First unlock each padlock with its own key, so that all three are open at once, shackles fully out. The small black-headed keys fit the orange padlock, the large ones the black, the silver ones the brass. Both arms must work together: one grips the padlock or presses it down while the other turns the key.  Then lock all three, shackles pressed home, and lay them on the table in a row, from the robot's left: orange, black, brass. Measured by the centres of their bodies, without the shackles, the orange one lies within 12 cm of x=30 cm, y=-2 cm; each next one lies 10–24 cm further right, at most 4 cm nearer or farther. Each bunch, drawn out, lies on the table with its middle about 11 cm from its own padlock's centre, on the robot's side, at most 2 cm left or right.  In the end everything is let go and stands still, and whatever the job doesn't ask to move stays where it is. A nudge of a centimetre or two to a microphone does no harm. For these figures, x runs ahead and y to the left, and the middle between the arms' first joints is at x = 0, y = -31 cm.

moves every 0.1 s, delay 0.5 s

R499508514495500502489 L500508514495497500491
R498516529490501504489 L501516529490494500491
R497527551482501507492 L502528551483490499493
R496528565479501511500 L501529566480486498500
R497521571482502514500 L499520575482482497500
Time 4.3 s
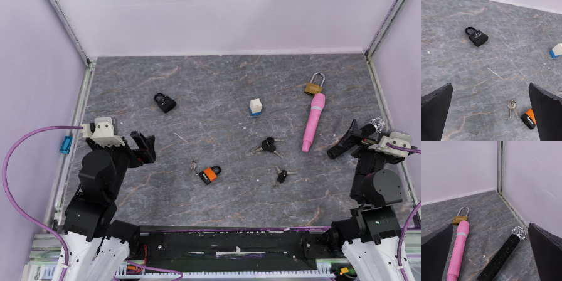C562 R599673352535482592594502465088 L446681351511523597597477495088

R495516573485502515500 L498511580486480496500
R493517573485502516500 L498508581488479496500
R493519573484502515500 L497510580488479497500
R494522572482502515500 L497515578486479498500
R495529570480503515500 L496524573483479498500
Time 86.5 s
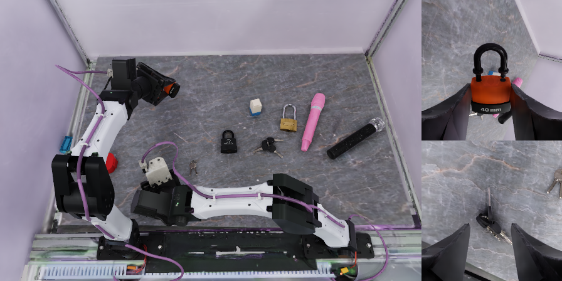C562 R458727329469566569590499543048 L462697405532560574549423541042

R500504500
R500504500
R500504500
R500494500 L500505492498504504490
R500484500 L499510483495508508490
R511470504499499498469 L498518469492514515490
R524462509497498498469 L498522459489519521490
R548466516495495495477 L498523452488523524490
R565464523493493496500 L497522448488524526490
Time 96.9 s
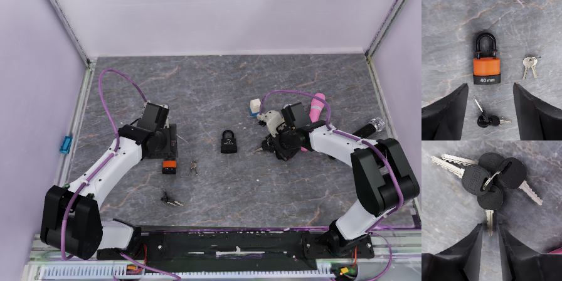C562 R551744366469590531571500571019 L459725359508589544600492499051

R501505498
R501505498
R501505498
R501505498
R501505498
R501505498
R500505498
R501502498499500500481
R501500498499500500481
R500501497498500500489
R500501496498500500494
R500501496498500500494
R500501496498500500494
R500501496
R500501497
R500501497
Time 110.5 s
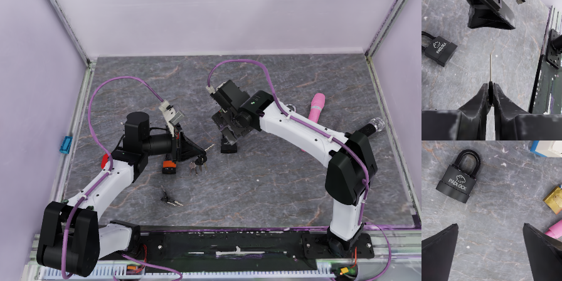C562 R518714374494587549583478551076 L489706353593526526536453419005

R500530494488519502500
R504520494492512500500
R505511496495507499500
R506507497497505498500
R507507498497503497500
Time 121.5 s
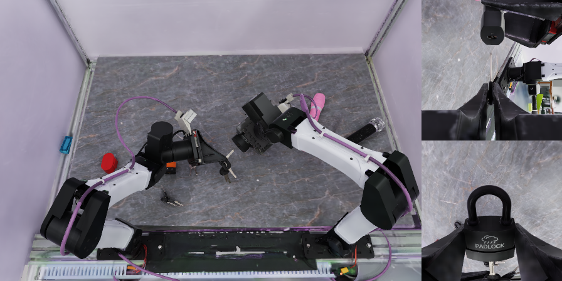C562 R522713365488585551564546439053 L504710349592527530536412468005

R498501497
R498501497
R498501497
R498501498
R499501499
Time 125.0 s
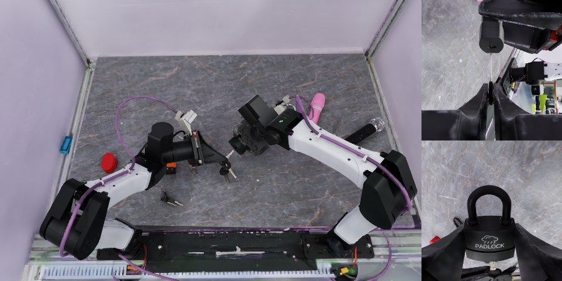C562 R519713364487586550565545439053 L504710349591528530537414466005

hold
hold
hold
hold
R501501499500499499490
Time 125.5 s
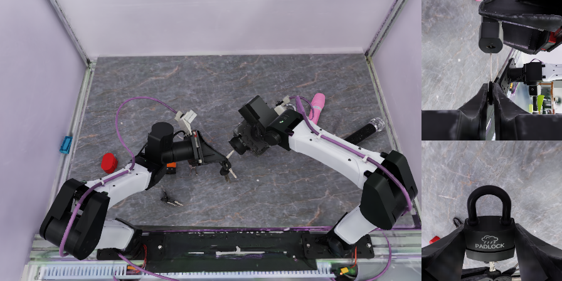C562 R519713364487586550565546439053 L504710349591528530537413469005

R501501499500498499490
hold
hold
hold
hold
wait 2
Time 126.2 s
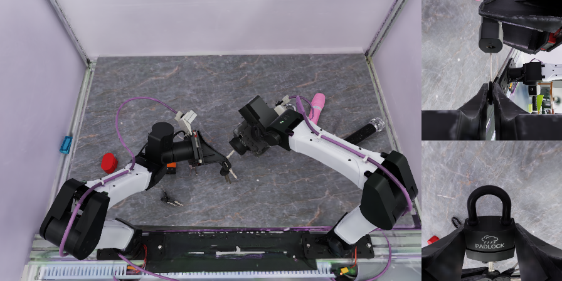C562 R520714363487586550566545440053 L504710349591528530537412469005

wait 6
R498500498500499499490
R496500497500498499490
R495500495
R494500494500497500490
R493500493500497500490
R493500493
R494500495
R495500496
R498501497
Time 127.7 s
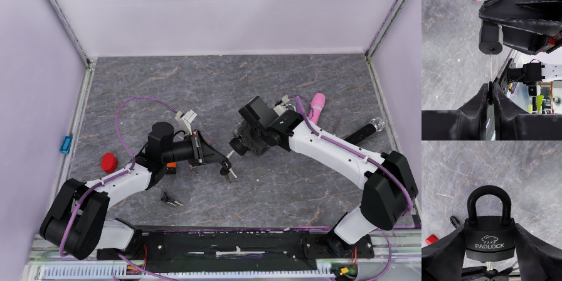C562 R519714363486585550568545442053 L504710349591528530537412469005

R498501498
R498501498
R498501498
R498501498
hold
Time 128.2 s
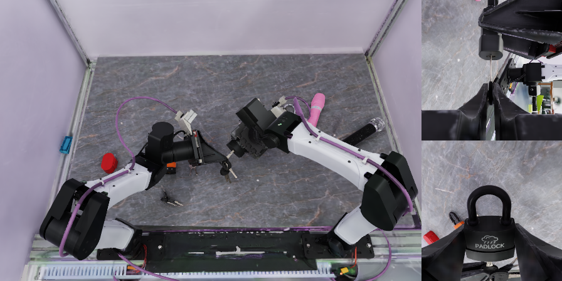C562 R518713361485585550569545443053 L504710349591528530537412469005

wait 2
L502500503502500499496
L504500506
R501501500 L506499508503500499496
L508499510504500498496
L509499511504500498496
L509499512504499497496
L507499509503499498496
L507498509503499498496
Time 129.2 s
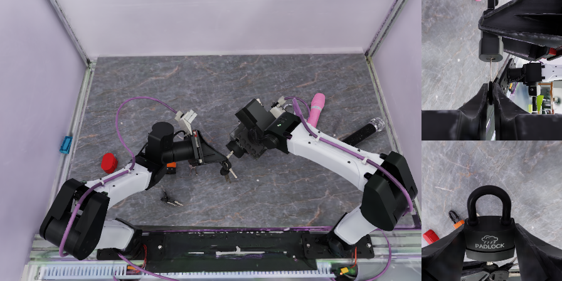C562 R517713361485585550569545444053 L505710349591528530537413469005

L507498510502500498496
L507498509502500498496
L507498509502500498496
R498501497 L506497509502500498496
R498501497 L506497509502499498496
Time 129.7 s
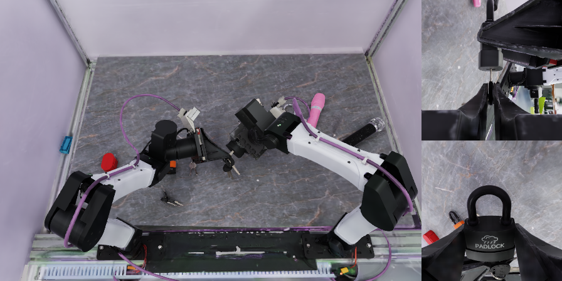C562 R517713361485585550569545444053 L507710352591526531536413467005

R497501497 L505497508502499498496
R496500496 L504497507503499498496
R496500496 L504496507503499498496
R496500496 L504496507503499498496
R496500496 L504496507502499498496
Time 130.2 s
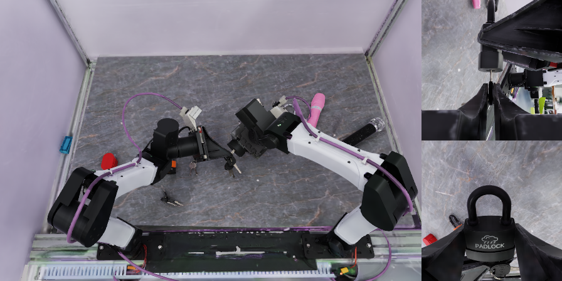C562 R518713362487585552569545443053 L508710353592526530536413466005

R496500496 L504496506503499498496
R495499497 L503496506503499498496
R494499497498498502490 L502495506503498499496
R494499497499498503490 L501495506503498499496
R493499497499498503490 L501495506503498499496
R493499497499498503490 L500495506502498499496
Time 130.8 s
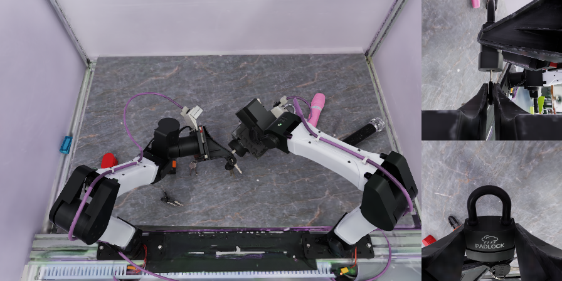C562 R519714362489585551569544442053 L509711353592526529535413466005

R493499497499498503490 L500495506502498499496
R493499497499498503490 L500495505502498499496
R493499497499498503490 L500495505502498499496
R493499497499498503490 L500495505502498499496
R493499496499498503490 L501495506504498498496
R492499496499498503490 L501495506506499496496
R492499496499498503490 L501494506507499495496
R491499495498498503490 L500494505507499495496
R490499494498497503490 L499494504506499496496
R489499493498497504490 L498494503505498496496
R489499493498497504490 L498493503505498497496
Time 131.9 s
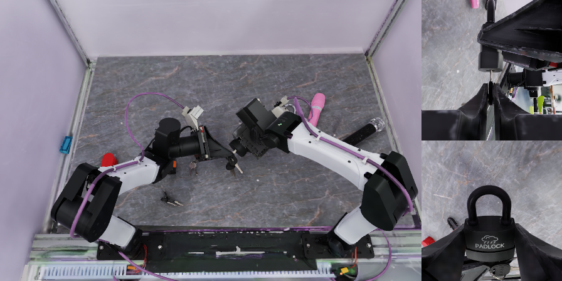C562 R520714362489585552569544442053 L509711354592525529534413466005

R488499493498497504490 L498493503505498497496
R488499493498497504490 L497493503505498497496
R488499493498497504490 L497493503505498497496
R488499492498497504490 L498493503505498497496
R488499493498497504490 L498493503505498497496
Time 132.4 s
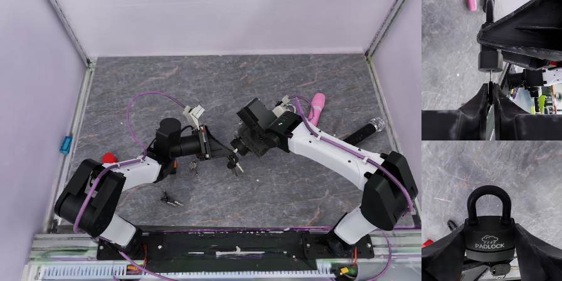C562 R521714363491585552569543442053 L510711354593522529532413463005

R488499493498497504490 L497493503505498497496
R488499493498497504490 L497493503505498497496
R488499493498497504490 L497493503505498497496
R488499493498497504490 L498493503505498497496
R488499493498497504490 L497493503505498497496
R488499492498497504490 L498493503506498496496
R488499492498497504490 L498493503508499495496
R487499492498497504490 L498493503508499494496
R487499491498497504490 L498492503509499494496
R488499492498497503490 L497492502507499495496
R491499494498497503490 L496493500507499496496
R492499495498498502490 L497493500506499496497
R492499495499498503490 L497493500506499496497
R493499496499498503490 L497493501506500497497
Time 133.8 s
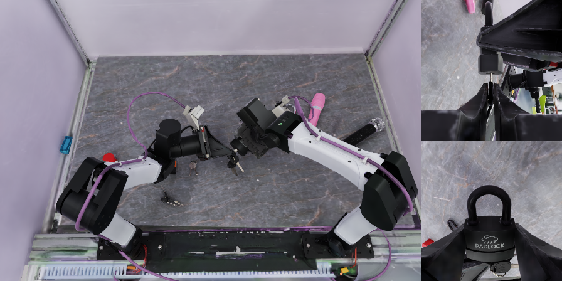C562 R520714362490585552568544442053 L510711355594520529530413461005

R494499497499498502490 L498493502506500498497
R494499498499499502490 L499493501505500498497
R495499498 L500493500505501498497
R495499498 L500493501504501499497
R496499499 L501493501504501499497
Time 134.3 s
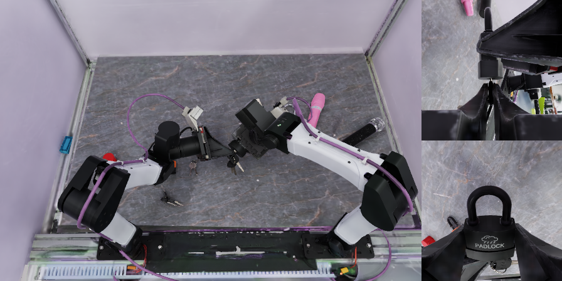C562 R519714361489585551569544442053 L510711355594517530528413460005

R496499499 L501493501504501499497
R496499498 L501493501503501499497
R496499499 L501493502503500499497
R496499499 L501493501503500499497
R497499499 L501494502
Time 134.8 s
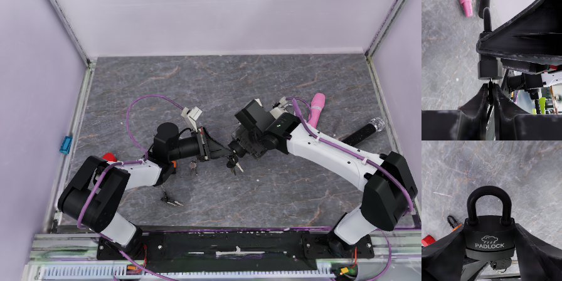C562 R518714361489585552569544443053 L510711354594516530528413459005

R497499499 L501493502
R497499499 L501493502
R497499499 L501493502
R497499499 L501493503
R497499499 L501493502506499505497
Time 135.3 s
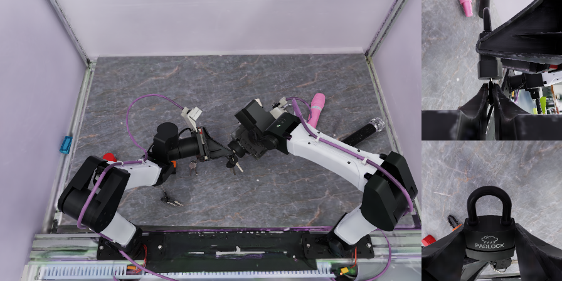C562 R518714361489585551569544442053 L510711354594516530528413458005

R497499499 L501493501510499511497
R497499499 L500493501512498516497
L502493501513497520497
L503494502514497521497
L503495501514497522497
L503496501513497522497
L503496500512496522497
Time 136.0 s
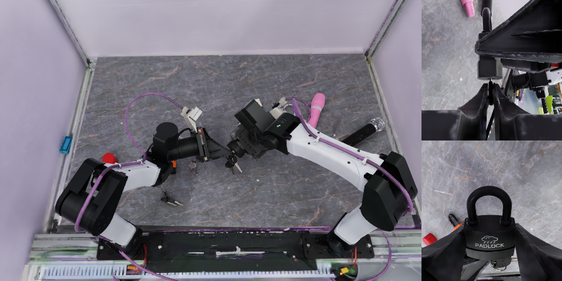C562 R517714361487585551568545443053 L509711354593519532533418453005

L502496500512495522497
L501496500512495522497
R499499502 L500496501512495522497
R499499502 L500497501512494522497
L500497500512494521497
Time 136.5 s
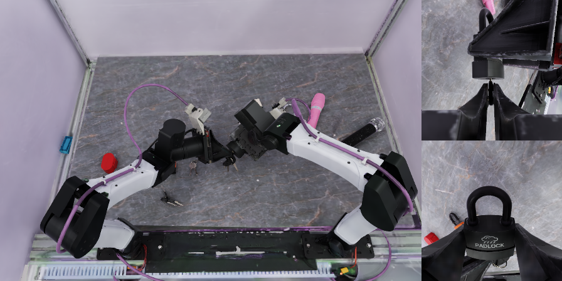C562 R517714361487585550568545442053 L509710353587533538550437441005

R499499502 L499498500512493521496
R499498502 L498498501507494515496
R499498503 L497498502503495509496
R499498503 L497498502500496504496
R499498504 L498498503498496502496
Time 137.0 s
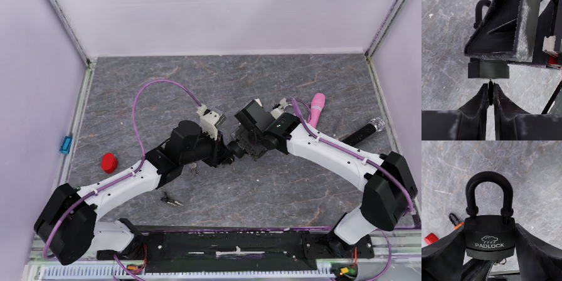C562 R518714360487586550567544441053 L510710353575546548565464433005

R500498503 L498498503498496502496
R500498503 L498498503498496502496
R500498503 L498498503498496502496
R500498503 L498498502498496502496
R500498503 L498498502498496502496
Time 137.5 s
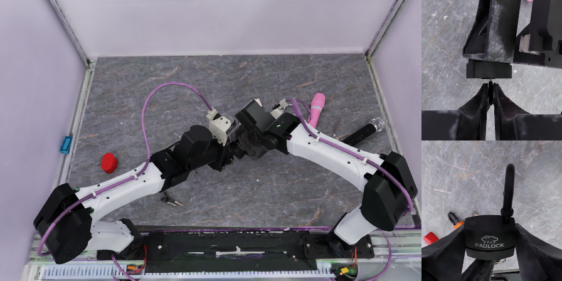C562 R518714360487586549567544441053 L510709352567551554570481431005

R500498503 L498498502498496502496
R500499503 L498498502498496502496
R500499503 L498498502498496501496
R500499503 L498498502498496501496
R500499503 L498498503493496497496
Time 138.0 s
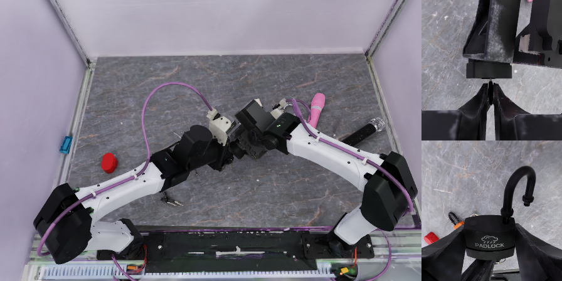C562 R517714360487586549567544441053 L510709352567551554570481431005

R500499503 L497498503488496492496
R500499503 L497498503483497488496
R500499503 L498498502480497484496
R501499502 L499499501479497483496
R503500501501498497490 L501500500478497482497
R504501500501498497490 L502501500478497481497
R506502501501499496490 L503501500478497480497
R506501502501499496490 L504501501478498480497
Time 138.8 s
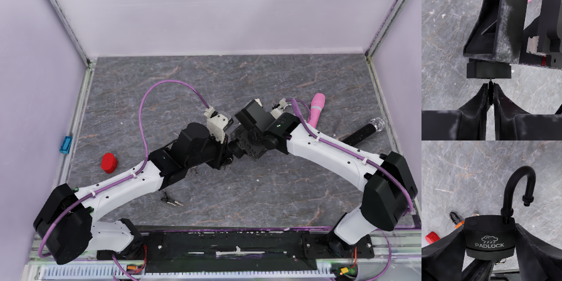C562 R517714361486586550567545441053 L510709353569551551569473433005

R507502502502499495490 L504501502477498480497
R507502502502499495490 L504501502477498480497
R506501502502499496490 L504501502477497480497
R506501502502499496490 L504501501476497480497
R506501502502499496490 L504501502476497481497
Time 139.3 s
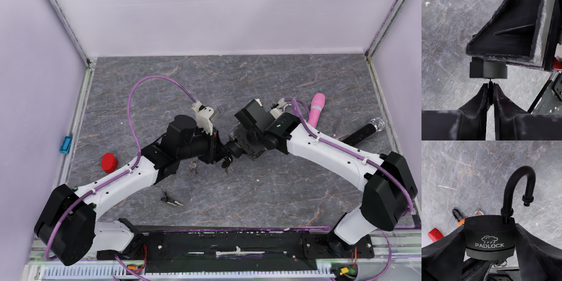C562 R516713360484585549566547441053 L508709353578547541562449441005

R507501503503500495490 L503500501480498486497
R508500504504501494490 L502499499485498491497
R508499505505501494490 L500499497489498495497
R510498506506502493490 L499499496490499497497
R511499507506502493490 L498500496491499497497
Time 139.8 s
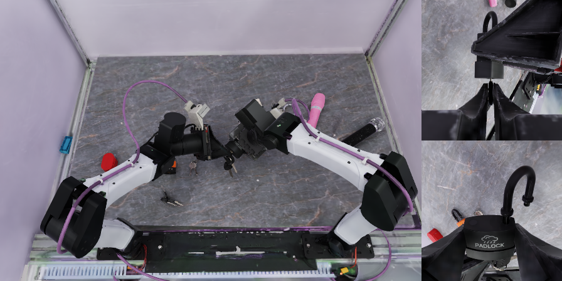C562 R516713360484586549566546441053 L508709353587537532549426454005

R512498509506502493490 L497500494491499498497
R514499510506502492490 L496501493492498498497
R516499511506502492490 L496501492492498499496
R517499512506503491490 L495501491492498499496
R518498513507503491490 L495501490491499499496
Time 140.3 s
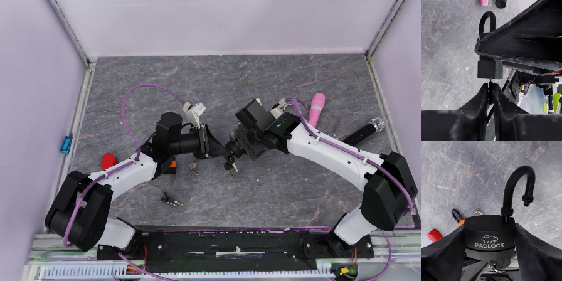C562 R516713360484586549566546441053 L508710354590533529543419460005

R520498514507503490490 L494502490491499499496
R522499515508504490490 L494503488491499499496
R522500515507504489490 L495504488491499499496
R523500515508504489490 L496504489491500500496
R524501516508505488490 L497504490490500500496
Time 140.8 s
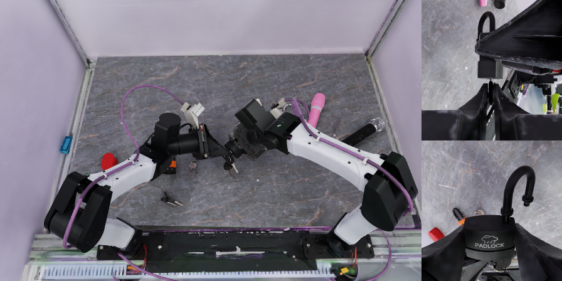C562 R515713360483585549566547441053 L507709354590532530542419460005

R525501516508505488490 L497504490491500500496
R525501516508505488490 L497504490491500500496
R524501516508505489490 L497505490491501500496
R524501515507506489490 L498505491492501501496
R524503515506506489490 L498506491493501501496
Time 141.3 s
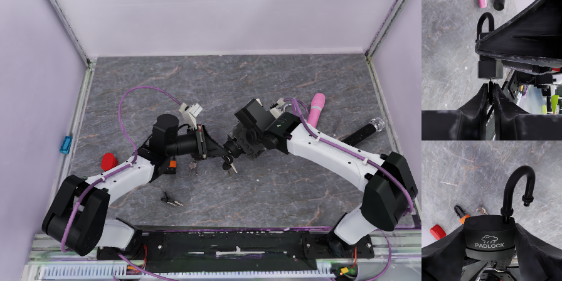C562 R514712360481585549566548442053 L506709353590531531542418460005

R524504515506507489490 L498507491494502501496
R524504514506507489490 L499507492494502501496
R523504513506507489490 L499508492495502501496
R522504513506507489490 L499508492495502502496
R522504513506507489490 L499507492496502502496
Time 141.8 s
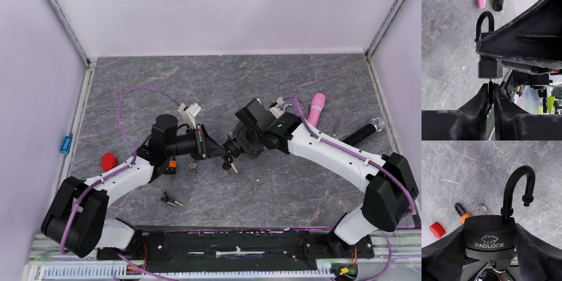C562 R514712360480585549567549444053 L506708353590531532542417463005

R522504512506507490490 L499507492496503502496
R522504513506507490490 L499507493496502502496
R521504513506507490490 L499507494497502501496
R521503513506507490490 L499507494497502501496
R521503513506507490490 L499507494497502501496
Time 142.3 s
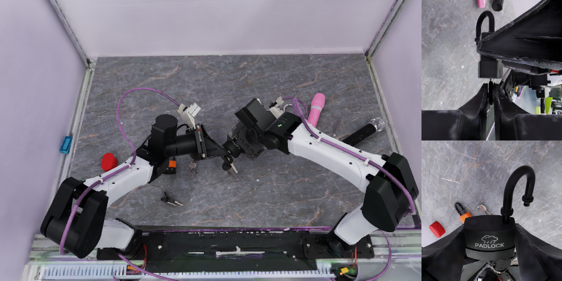C562 R514711360479585549568549445053 L506708353590531532542416465005

R521503513506507490490 L500507494497502501496
R520503513506507490490 L500507493497502501496
R520503514506507490490 L500507494497502501496
R520502514506507491490 L499507494497502501496
R520502514506507491490 L499507495497502501496
R520502514506507491490 L499507494497502501496
R520502514506507491490 L499507494497502501496
R500500500500500500490 L500500500500500500496
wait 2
R502501500
R502501501
R502501501 L500500500499498501496
R503501501 L500500500498497502496
R503500502 L499500500498495503496
R504500503 L498500502498494503496
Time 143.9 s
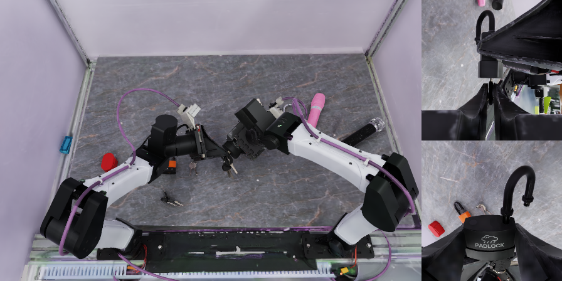C562 R514712359479585549568548445053 L506708352590532531542416466005

R506500506 L497501501498494503496
R508500508502502498490 L496501501499495502496
R510500510502502498490 L495502500499496502497
R513501512502503497490 L495502499499496501497
R515501515502503497490 L494503498499497502496
R517500516502504497490 L493503498500497502496
R514500515503504497490 L495503500501497502496
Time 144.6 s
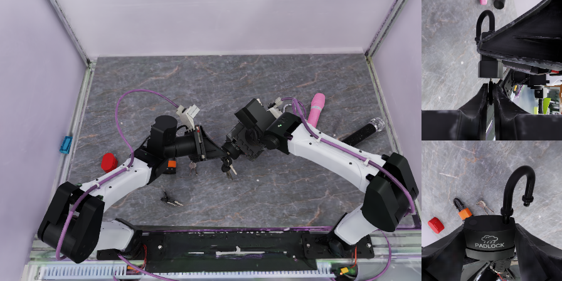C562 R513712359477585547568548445053 L505707351588534532544416468005

R510500512503504498490 L497502503502497501496
R495496505502501503490 L498502508503496502496
R482493502501499508490 L498507511502495503496
R478492501501499510490 L498508512501495503496
R477492502501499511490 L498508512501494503496
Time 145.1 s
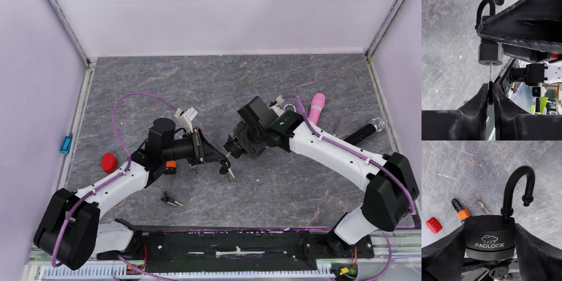C562 R517712361480586547570546445053 L504707348589535531544415471005

R477491502502500511490 L498508511501494503496
R478491503502499511490 L499508511501495503496
R481492503502500509490 L499506509501496502496
R487494503502500507490 L499504506501497501496
R493496503501500504490 L500499504
